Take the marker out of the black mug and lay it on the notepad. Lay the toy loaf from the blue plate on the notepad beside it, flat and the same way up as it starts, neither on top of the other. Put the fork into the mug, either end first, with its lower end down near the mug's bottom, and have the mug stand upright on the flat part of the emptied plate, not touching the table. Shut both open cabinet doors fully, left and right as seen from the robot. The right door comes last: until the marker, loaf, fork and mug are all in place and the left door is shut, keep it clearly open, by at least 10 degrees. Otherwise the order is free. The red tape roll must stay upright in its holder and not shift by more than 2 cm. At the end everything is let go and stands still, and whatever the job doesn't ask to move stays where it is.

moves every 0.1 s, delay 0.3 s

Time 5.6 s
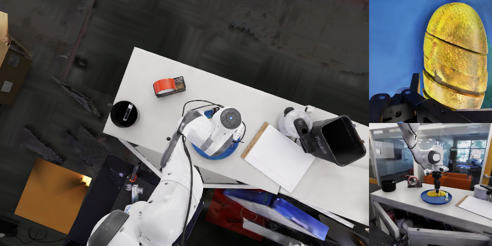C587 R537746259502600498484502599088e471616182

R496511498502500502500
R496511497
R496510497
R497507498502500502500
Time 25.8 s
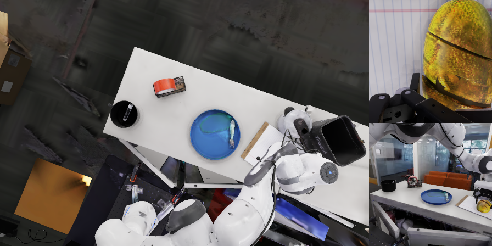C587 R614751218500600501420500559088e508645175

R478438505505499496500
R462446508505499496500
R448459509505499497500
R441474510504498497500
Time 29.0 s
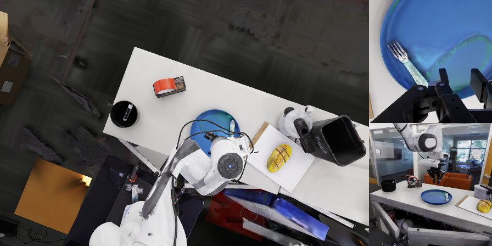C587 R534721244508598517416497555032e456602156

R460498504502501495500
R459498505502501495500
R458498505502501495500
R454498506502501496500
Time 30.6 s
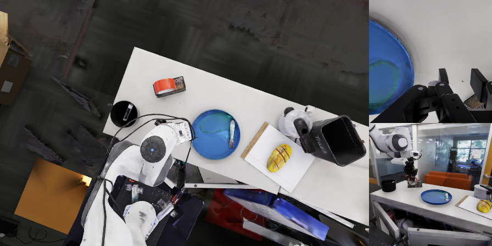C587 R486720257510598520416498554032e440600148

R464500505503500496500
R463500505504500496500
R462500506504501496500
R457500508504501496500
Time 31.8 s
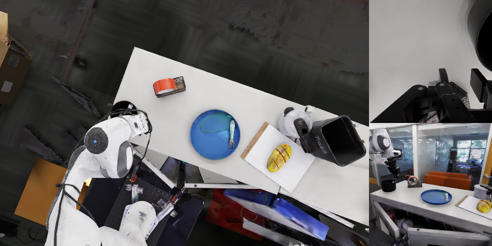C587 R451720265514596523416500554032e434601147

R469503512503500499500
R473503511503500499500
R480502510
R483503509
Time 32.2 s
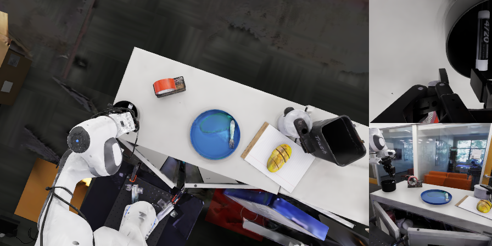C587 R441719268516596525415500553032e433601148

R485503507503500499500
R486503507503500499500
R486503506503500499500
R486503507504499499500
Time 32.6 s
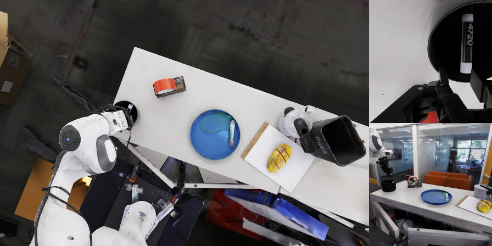C587 R436719270517595526415500553032e433601150

R486503507504499499500
R488503506503499499500
R491503505
R494502505
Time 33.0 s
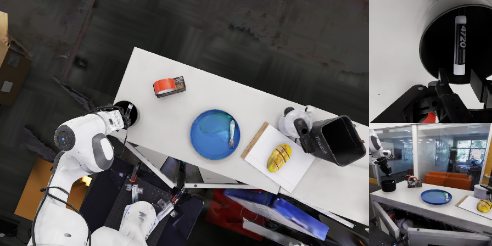C587 R433720270517595527415501553032e433601151

R495502505
R496501504
R496501504
R496501503
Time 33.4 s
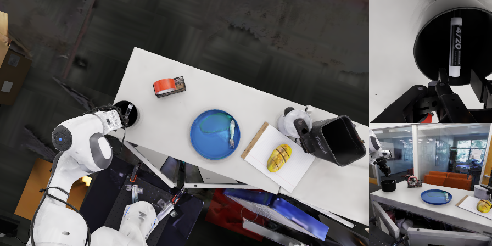C587 R432720271518595527415501553032e433601151

R498501502
hold
hold
hold
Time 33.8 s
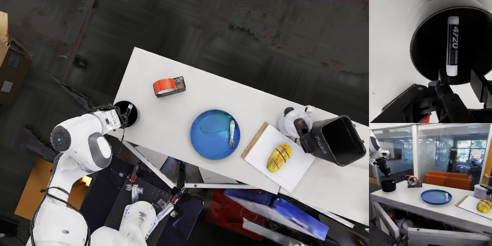C587 R431720272518594528415500553032e433601152

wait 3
R500513502
R501526505
R500525505
R501530506
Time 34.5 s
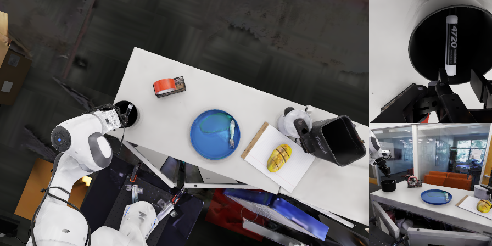C587 R431721272518594529415500553032e434601153

R502528507
R502525509
R500522510
R499515509
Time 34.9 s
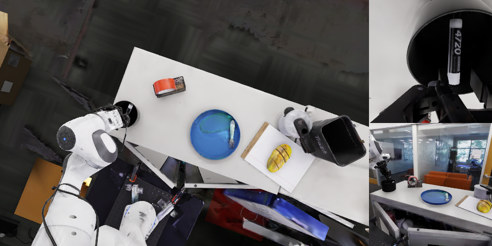C587 R432728273519594529415501552032e438602159

R500512508
R501509507
R502509506
R503510506
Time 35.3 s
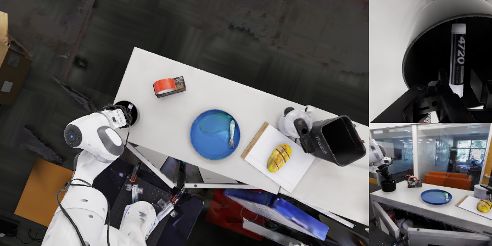C587 R432734274518594529415501552032e443603165

R503510506
R502510506
R501508505
R500506504
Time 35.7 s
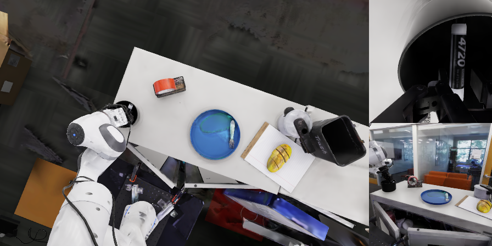C587 R433736276518594529415500552032e445604168

R500503503
R500501503
R500500502
hold
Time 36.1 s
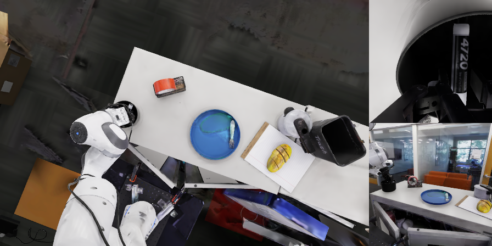C587 R433739276518594529415500553032e447605171

hold
hold
hold
hold
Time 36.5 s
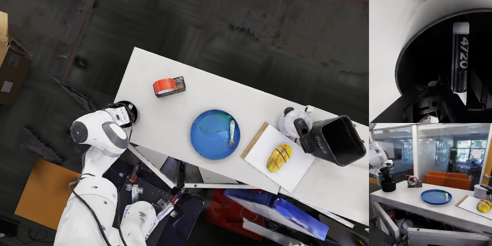C587 R433739277518594529415500553032e447606171

hold
hold
R500501500500500500467
R500500500500500500467
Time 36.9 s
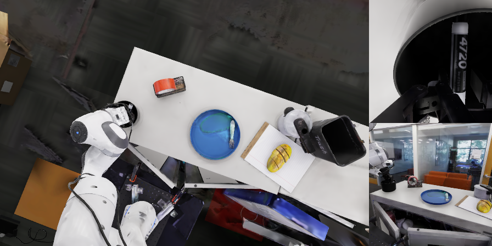C587 R433739277518594529415500552032e447606171

R500500500500500500471
R500500500500500500481
R500500500500500500482
R500500500500500500482
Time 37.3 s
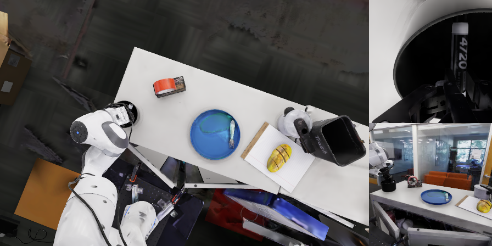C587 R433739277518594529415500552018e447606171

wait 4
R500486500
R500472500
R504450499499500500490
R509432496498500500490
R530429488497500499490
R547434481496500498490
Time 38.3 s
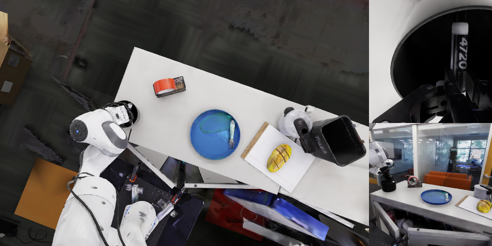C587 R432736278516595528415498553018e446605169

R555452476495499498490
R556469475495499499490
R551482476495499501490
R534492479496499501490
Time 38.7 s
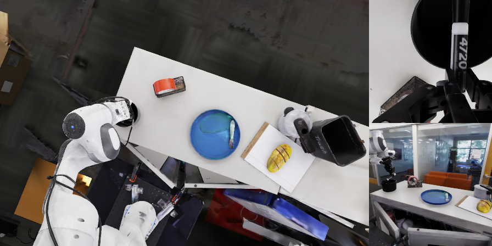C587 R439718278514595526416497554018e438602157

R533496479496499501490
R534496478496499501490
R541495477496499501490
R533495479497499501490
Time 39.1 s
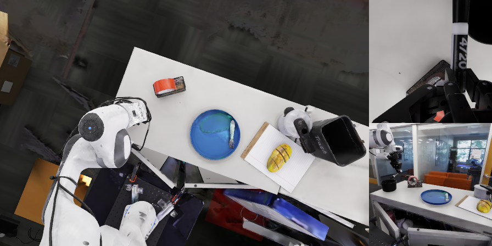C587 R454711275514596523416499555018e436601151

R535496479497499501490
R536497478497499502490
R542497477497499502490
R533497480
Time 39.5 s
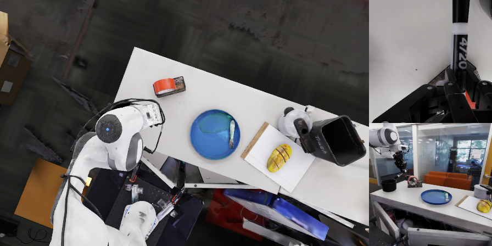C587 R465710272513597521416499555018e437601150

R534498480
R534498480497499501490
R539498479497499502490
R531498482497499502490
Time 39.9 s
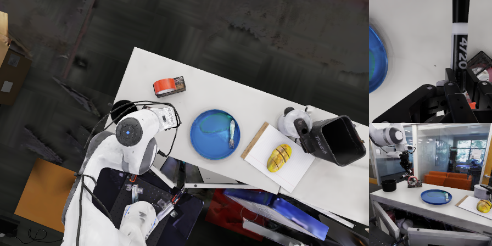C587 R477709268512597520417499555018e439601149

R533498484498499502490
R534499485498499503490
R539499485497499503490
R531499489497499503490
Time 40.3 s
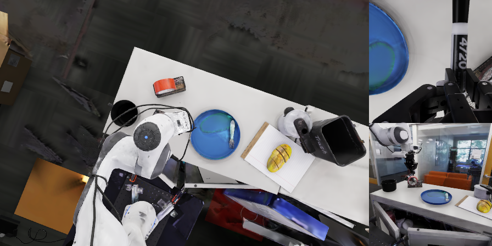C587 R489709263513598518417500556018e440601149

R533500490497499503490
R535501491497499503490
R541502489497499503490
R533502491498498503490
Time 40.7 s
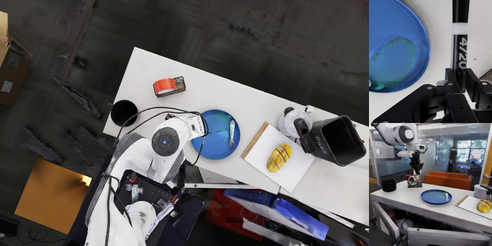C587 R499709260512598517417501556018e442601149

R535502491498498503490
R536502490497498503490
R541502489497498504490
R533501491497498503490
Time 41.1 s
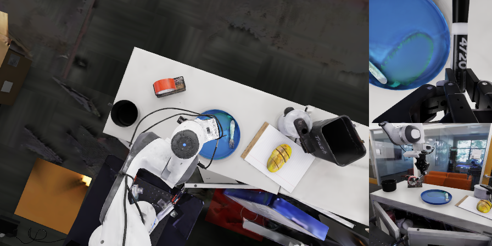C587 R510709257511598516418501557018e446601152

R535502492498499503490
R536503492497499503490
R541504490497498504490
R534503492497498503490
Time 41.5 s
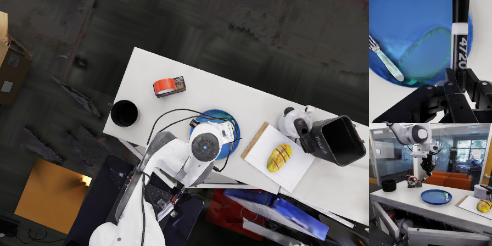C587 R522710254510599514418501557018e450601154

R536504491498498503490
R537504491498498503490
R542504490497498504490
R533503492497498503490
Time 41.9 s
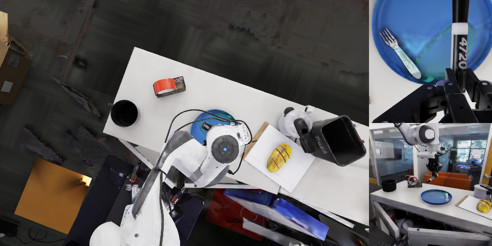C587 R533711251509599512418501557018e456603157

R536504493498499503490
R537505492498498503490
R542506490497498504490
R534505492497498504490
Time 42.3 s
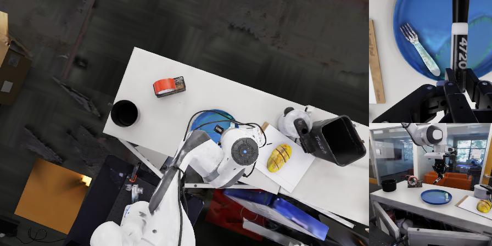C587 R544712248508599510418501558018e461604160

R536506493497498504490
R538508493498498504490
R543509492497498504490
R534507493498499503490
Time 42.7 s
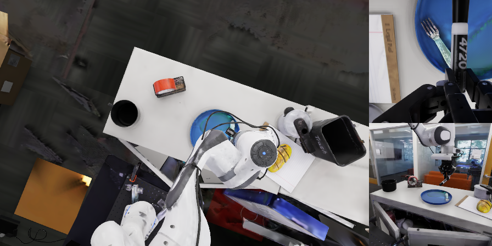C587 R555714244507599508419501558018e467607163

R536509493498499503490
R537510493498498504490
R542512492497498504490
R534509493498498504490
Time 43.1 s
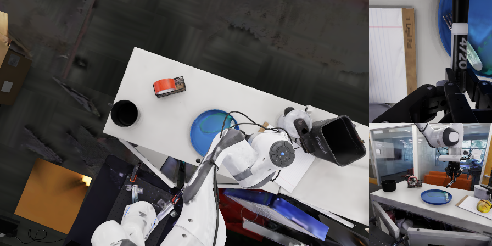C587 R566717242505600506419501559017e474611167

R536513494497499504490
R536516494497499504490
R541518493497499504490
R533515494497498504490
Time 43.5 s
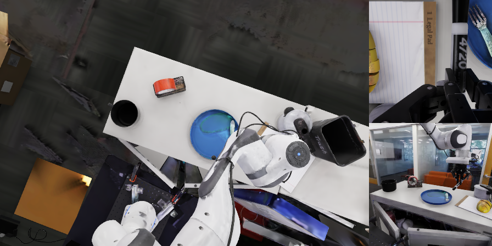C587 R577720238503600503419501559017e483616171

R533520494497498504490
R533524494496498505490
R535529494496499505490
R529523495497499504490
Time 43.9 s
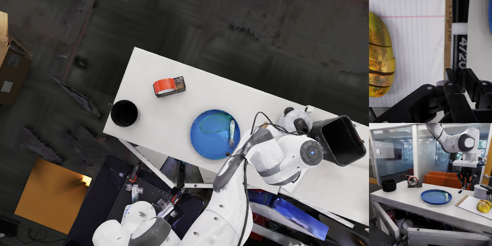C587 R586725236501600500420501560017e489622174

R523527497497499504490
R516527498497499504490
R512527499497499504490
R510524499498499504490
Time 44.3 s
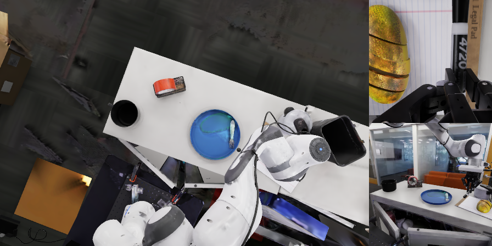C587 R594733234498600496420501560017e497631177

R509520498498499504490
R507512498499499503490
R506509498
R504507498
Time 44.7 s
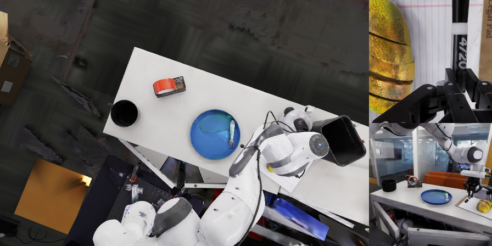C587 R597742234496600492420501560017e501638180

R502506497
R502507497
R502508497
R503509498
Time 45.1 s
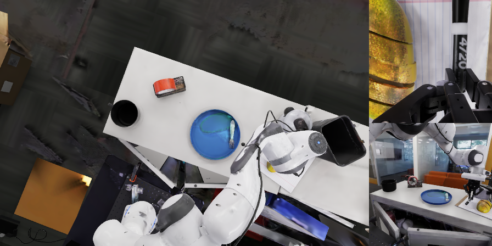C587 R598746234495600491420501560017e503642181

R503507498
R504504499
R504503499
R504502499
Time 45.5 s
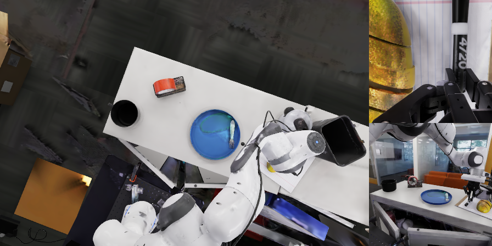C587 R598748234494599491420501560017e503643181

R504502499
R504502499
R503502499
R502502499
hold
